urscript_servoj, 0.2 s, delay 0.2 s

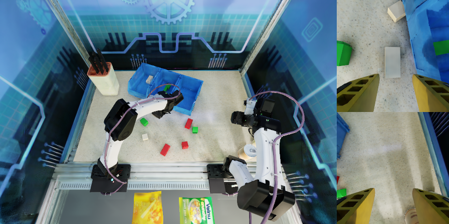R joints -20 53 47 -51 -5 -7, 235 -373 175, 55 -10 -83, -20 -98 -1, 61. L joints -45 122 93 -55 -30 -104, 354 62 65, 41 31 -86, 82 -54 20, 50. Camera -113 2 847, 50 0 -87, 0 -100 0
servoj([-0.3412, 0.9200, 0.8285, -0.8815, -0.0871, -0.1153]) # right
rq_move(94) # right
servoj([-0.7940, 2.1353, 1.6162, -0.9660, -0.5285, -1.8208]) # left
rq_move(124) # left

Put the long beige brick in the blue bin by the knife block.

rq_move(96) # right
servoj([-0.7902, 2.1391, 1.6162, -0.9784, -0.5357, -1.8204]) # left
rq_move(126) # left
